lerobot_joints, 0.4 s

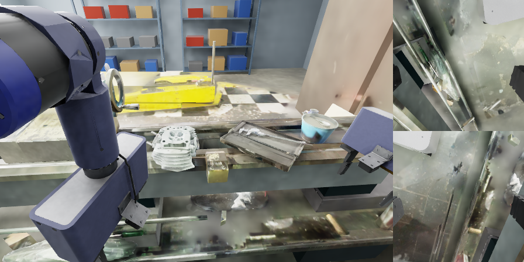R joints 51 46 7 -83 105 101 -67, 596 -362 209, -5 16 -99, 94 34 1, 82. L joints -60 85 -9 -95 -109 104 13, 495 129 219, 3 10 -99, -96 27 0, 82. Base. Head 0 33. Camera 322 -2 527, 84 0 -55, -1 -100 0
{"right_j1.pos": 50.9, "right_j2.pos": 46.2, "right_j3.pos": 7.1, "right_j4.pos": -83.5, "right_j5.pos": 105.3, "right_j6.pos": 101.3, "right_j7.pos": -66.7, "right_grip.pos": 100, "left_j1.pos": -59.7, "left_j2.pos": 84.8, "left_j3.pos": -8.8, "left_j4.pos": -94.8, "left_j5.pos": -109.2, "left_j6.pos": 104.4, "left_j7.pos": 13.4, "left_grip.pos": 100, "forward.pos": 0.0, "left.pos": 0.0, "turn_left.pos": 0.0, "pan.pos": 0.0, "tilt.pos": 33.3}

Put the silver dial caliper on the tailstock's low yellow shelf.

{"right_j1.pos": 50.9, "right_j2.pos": 46.3, "right_j3.pos": 7.1, "right_j4.pos": -83.5, "right_j5.pos": 105.3, "right_j6.pos": 101.3, "right_j7.pos": -66.7, "right_grip.pos": 100, "left_j1.pos": -59.7, "left_j2.pos": 84.8, "left_j3.pos": -8.8, "left_j4.pos": -94.8, "left_j5.pos": -109.2, "left_j6.pos": 104.4, "left_j7.pos": 13.4, "left_grip.pos": 100, "forward.pos": 18.2, "left.pos": -8.8, "turn_left.pos": -0.6, "pan.pos": 0.0, "tilt.pos": 33.2}
